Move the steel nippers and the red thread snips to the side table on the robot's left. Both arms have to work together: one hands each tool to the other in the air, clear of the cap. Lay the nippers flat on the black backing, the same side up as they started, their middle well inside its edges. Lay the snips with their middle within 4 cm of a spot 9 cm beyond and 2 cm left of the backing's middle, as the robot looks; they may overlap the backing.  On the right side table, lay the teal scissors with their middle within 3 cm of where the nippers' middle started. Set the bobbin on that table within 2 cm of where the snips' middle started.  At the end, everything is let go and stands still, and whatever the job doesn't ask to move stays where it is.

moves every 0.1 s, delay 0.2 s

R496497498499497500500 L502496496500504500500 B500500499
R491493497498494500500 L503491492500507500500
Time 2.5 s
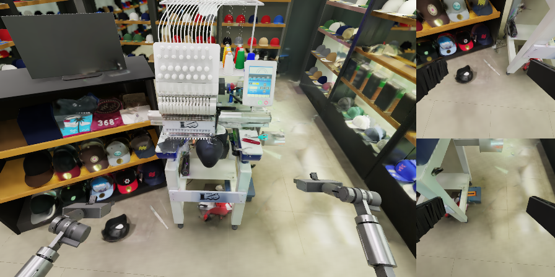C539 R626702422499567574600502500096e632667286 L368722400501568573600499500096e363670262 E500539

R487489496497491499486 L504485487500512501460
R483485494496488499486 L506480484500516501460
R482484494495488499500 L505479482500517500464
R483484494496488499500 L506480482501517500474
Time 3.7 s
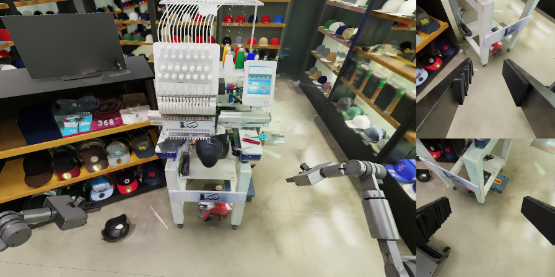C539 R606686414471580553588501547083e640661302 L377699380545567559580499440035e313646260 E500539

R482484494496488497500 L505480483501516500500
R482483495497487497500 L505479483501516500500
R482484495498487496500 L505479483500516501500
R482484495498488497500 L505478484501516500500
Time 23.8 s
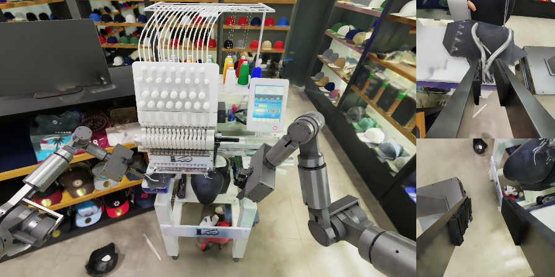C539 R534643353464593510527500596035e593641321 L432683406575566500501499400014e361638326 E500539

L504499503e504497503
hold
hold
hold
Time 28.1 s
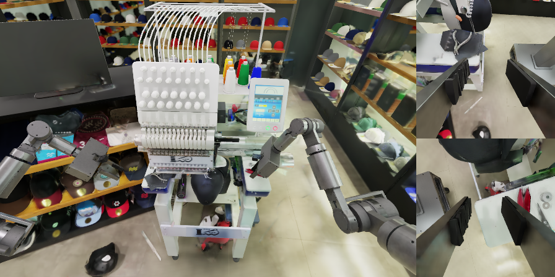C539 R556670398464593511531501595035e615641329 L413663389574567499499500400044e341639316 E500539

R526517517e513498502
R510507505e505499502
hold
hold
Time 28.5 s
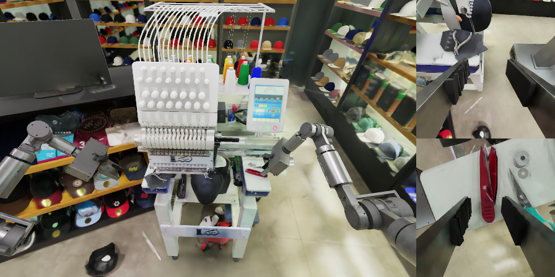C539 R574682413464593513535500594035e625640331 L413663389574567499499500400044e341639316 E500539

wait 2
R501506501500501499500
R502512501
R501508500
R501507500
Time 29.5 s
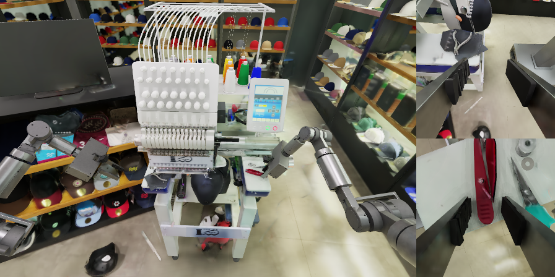C539 R575687413465593514536500593035e625641330 L413663389574567499499500400044e341639316 E500539

R500501500499500500465
R500500500500499500480
R500500500500499500480
R500500500500500500480
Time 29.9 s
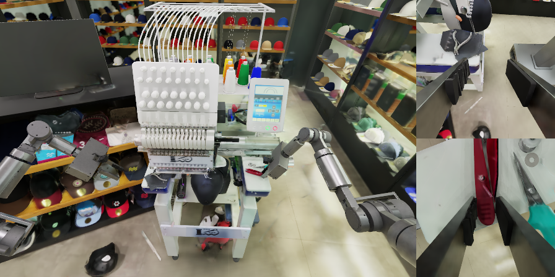C539 R575689413465593513536501593021e625641330 L413663389574567499499500400044e341639316 E500539

R499485496
R497471492500499500490
R492468477501496500490
R488468462501495500490
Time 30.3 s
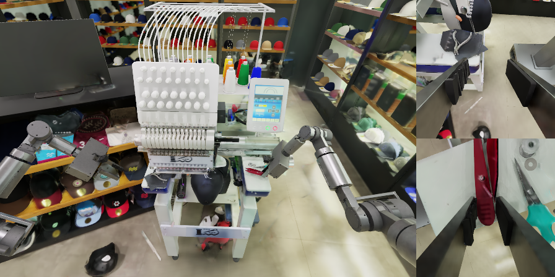C539 R574685411465593512535501594021e625641330 L413663389574567499499500400044e341639316 E500539

R487471458500495500490
R486472457500494500490
R486471457500494500490
R486471458500494500490
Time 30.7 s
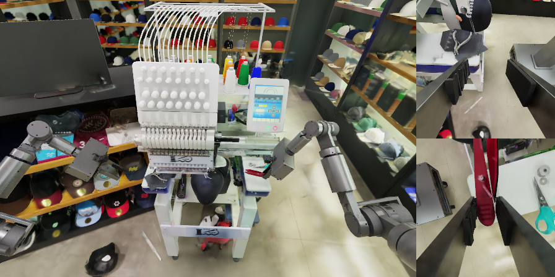C539 R569670395465593510528500596021e624644327 L413663389574567499499500400044e341639316 E500539

R488475465500495500490
R490480471500496501490
R494490486e491502497
R498498498
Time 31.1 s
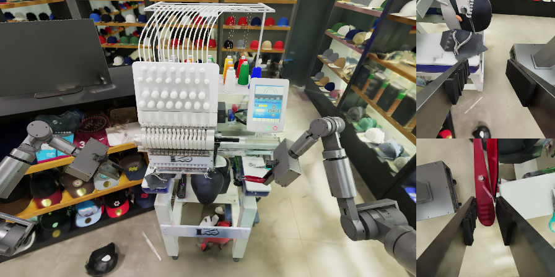C539 R564658377464593507520500598021e621645325 L413663389574567499499500400044e341639316 E500539

hold
hold
hold
R485504498e491501498
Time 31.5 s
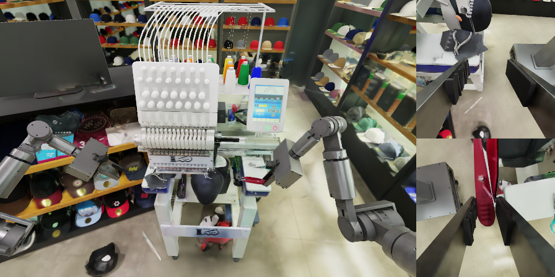C539 R563657375463593507519500598021e619645325 L413663389574567499499500400044e341639316 E500539

R446513489499496500490e467501493
R404520473498492501490e441499485
R380521457498491501490e428496477
R379517446500490500490e428492471
R399510445502491500490e439490471
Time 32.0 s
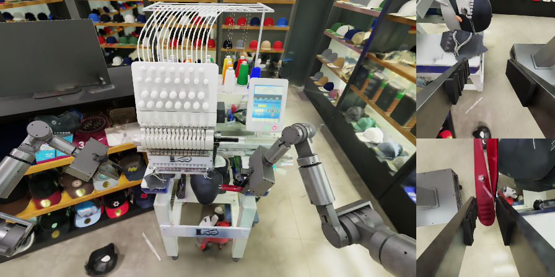C539 R533663368462593503512502599021e602645320 L413663389574567499499500400044e341639316 E500539

R438505462502494500490e463493480
R478501484e486496493
R496500497
hold
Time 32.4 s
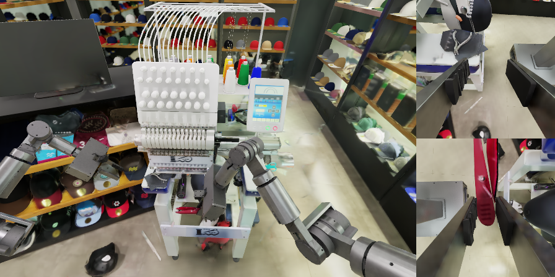C539 R498667350462593501501500600021e580643310 L413663389574567499499500400044e341639316 E500539

hold
hold
L508503496500500501500e503503499
L529512485499500504500e513512496
L555520470499501505500e525521492
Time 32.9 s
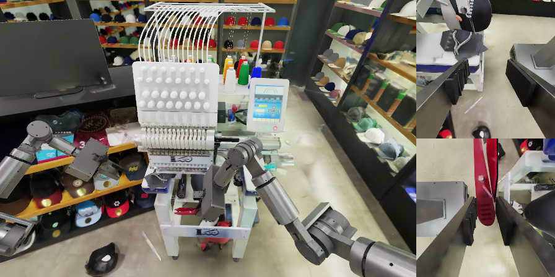C539 R498668349462593501501500600021e580642310 L414663388574568499499500400044e342640316 E500539

L574519455499502504500e534528486
L583513443e539530481
L584502438501501498500e540530476
L574492439501500495500e536526474
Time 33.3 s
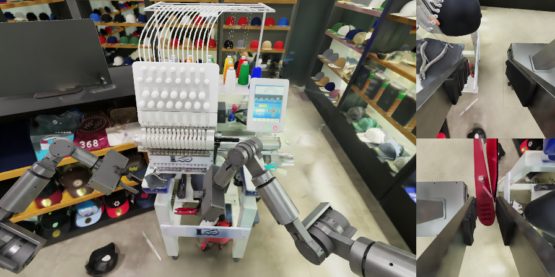C539 R498668349462593501501500600021e580642310 L440670374569572498499499400044e353648311 E500539

L557486448500499494500e529520478
L533489467500500496500e518512486
L512497488e507504495
L502500498
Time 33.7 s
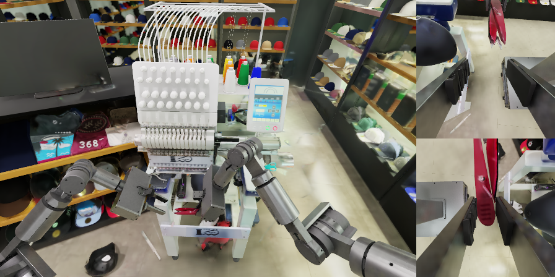C539 R498668349462593501501500600021e580642310 L468666351574568500499500400044e366658302 E500539

hold
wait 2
L506501500
L511502499
L513502499
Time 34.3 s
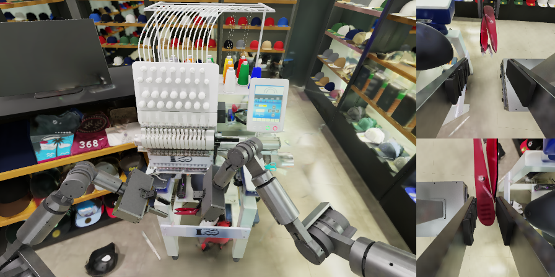C539 R498668349462593501501500600021e580642310 L470666349574567499499500400044e369659301 E500539

L514502500
L508501500
L508501499
L512502499
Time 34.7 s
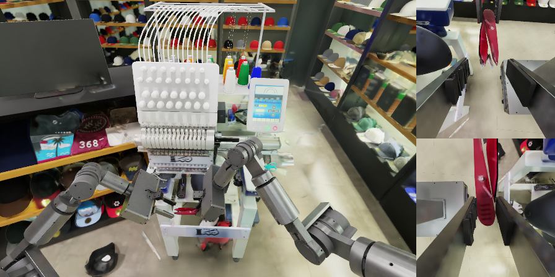C539 R498668349462593501501500600021e580642310 L475667349574567499499500400044e372659302 E500539

Re504499505 L507501499
Re504499506 L507501500e510503497
L512502500e514503497
L509501499
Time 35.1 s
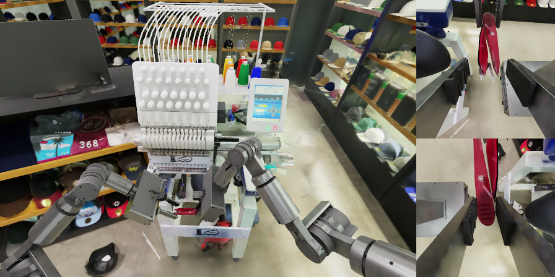C539 R497667349462593501501500600021e580642311 L479667349574567499499500400044e375660302 E500539

L508501499500499500500
L511502500
L507502499499500499460
L502500499499500499460
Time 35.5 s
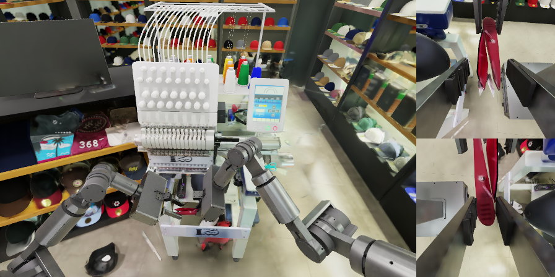C539 R498668349462593501501500600021e581642311 L483668349574567500500500400044e379660301 E500539

L500500500500500500475
L500500500500500500475
L500500500500500500475
R500500500500500500520
R500500500500500500520
R500500500500500500508
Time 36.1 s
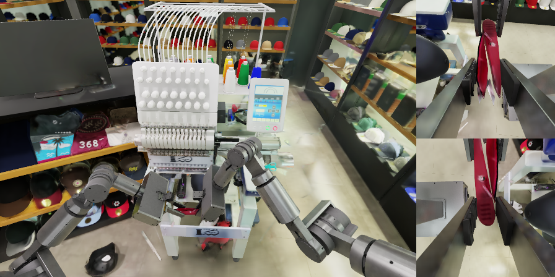C539 R498668349462593501501500600027e581642311 L484668349574567500500499400025e380660301 E500539

hold
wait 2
R510494501500503500500 L492494502
R519488502500505500500 L483488504
R530481503500507500539 L472480507
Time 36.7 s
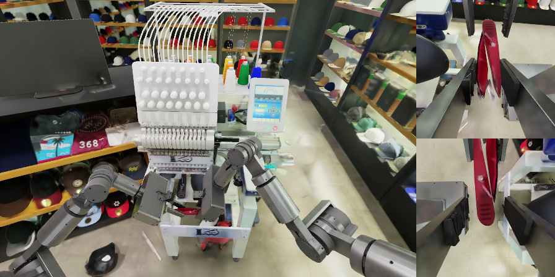C539 R498667349462593501502500600041e581642311 L484667349574567500500499400025e379660301 E500539

R539474504499510500539 L464473509500498500490
R541472505500511500513 L462471511
R541472505500511500500 L463472511
R541473505500511500500 L462472511501499500490
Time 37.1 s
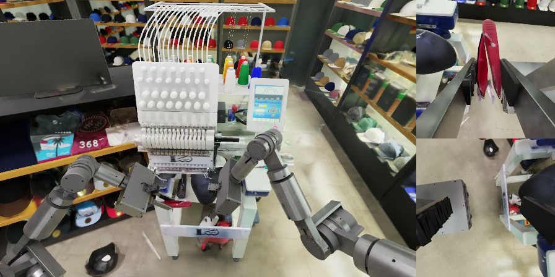C539 R511659350463593504513501599080e586644313 L473659351574567500501499400025e373658304 E500539

R541472506501510501500 L462472511501498500490
R531478505500508501500 L471478509e490492509
R522485503500506500500 L479484506e495495507
R511492502 L490491503
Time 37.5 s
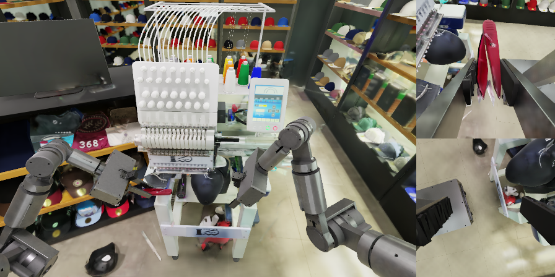C539 R529646352464593510529500596080e591643318 L456647355574567501502499400025e364653310 E500539

R502498501 L498498502
hold
hold
hold
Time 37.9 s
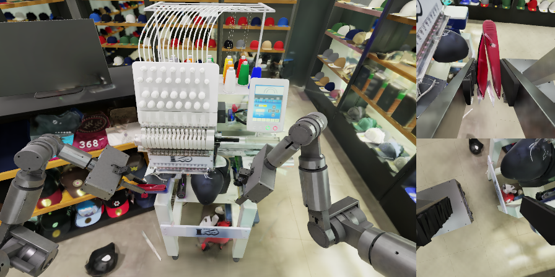C539 R535643353465593512533500594080e592641320 L451643356574567502503500400025e363652312 E500539

L492507508499498500490e495502496
L472524528498494499490e481506485
L445545546499489498490e467509473
L421560553499486499490e459508464
L408565547499485501490e459504465
L412557533501487503490e465501469
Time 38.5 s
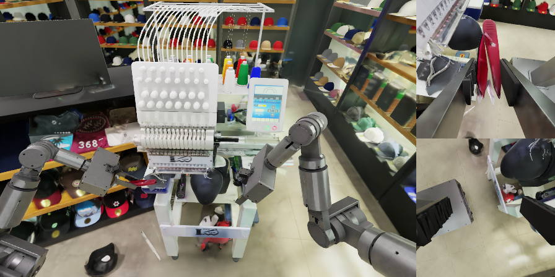C539 R535642353465593512533500594080e592641320 L433657372575565510515499401025e353654304 E500539

L441537517501492503490e478499480
L478514505500497501490e491499493
L496503500
hold
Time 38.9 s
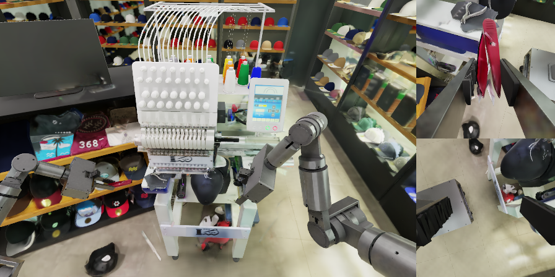C539 R535642353465593512533500594080e592641320 L403676384571567523530500405025e341655293 E500539

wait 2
L504502507500499500490e504500505
L513507523499496499490e515500515
L525511542498493498490e528500526
L535512555499492498490e538497536
